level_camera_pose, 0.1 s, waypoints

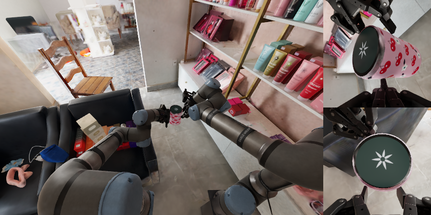R 125 683 596, -47 88 7, 14 0 99, 57. L 17 680 603, 47 62 63, -8 74 -67, 0. Camera 945, -2 72 70, 100 3 0
R531671399453588507514500599057 L504670401547562563492574433000

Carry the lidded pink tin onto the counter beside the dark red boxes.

R558679397451587511521500598056 L534679403553561559487574434000
